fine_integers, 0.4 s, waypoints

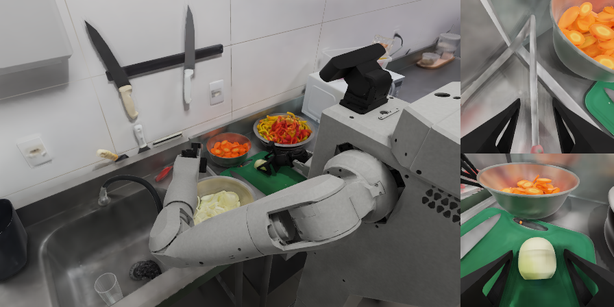R 586 -176 237, 79 35 -50, 41 -91 1, 89. L 733 110 254, 49 -42 -76, -66 -75 0, 54. Camera -194 569 1140, 64 -45 -62, -58 -81 -1
58619,-17605,23684,-24987,-5455,-14525,8905,73269,10974,25433,25682,-9644,9414,5447

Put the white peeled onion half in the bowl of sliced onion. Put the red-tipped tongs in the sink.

59175,-17388,23753,-25008,-5445,-14459,4794,74100,11003,25585,25950,-9778,9010,1050
